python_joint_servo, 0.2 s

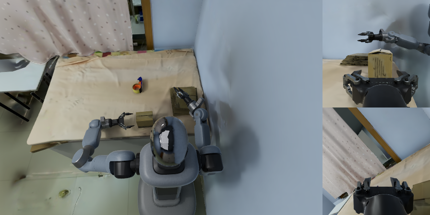R joints -56 83 33 106 51 -37 -8, 608 -116 219, 86 50 -7, 34 -66 -67, 58. L joints 41 -36 6 -61 -62 -27 87, 416 235 89, 13 -99 -4, -99 -13 -1, 103. Camera -165 28 1300, 49 -1 -87, -5 -100 -1
right.servo_j([-0.982, 1.440, 0.577, 1.853, 0.894, -0.644, -0.132])
right.gripper.move(0.058)
left.servo_j([0.721, -0.626, 0.112, -1.057, -1.078, -0.476, 1.526])
left.gripper.move(0.103)

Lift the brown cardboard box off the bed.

left.servo_j([0.689, -0.658, 0.137, -1.081, -1.039, -0.453, 1.511])
